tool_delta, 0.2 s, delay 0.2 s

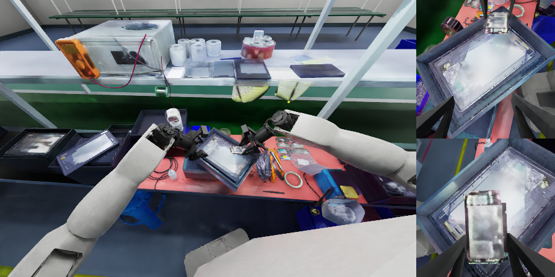R 161 533 363, -65 75 -13, -9 9 99, 51. L -30 498 344, 65 73 23, 25 8 -96, 75. Base. Head -18 50. Camera 788, -1 78 63, 100 1 0

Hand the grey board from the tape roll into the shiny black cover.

R535510533508501488487 L513504523496501499501 B500500500
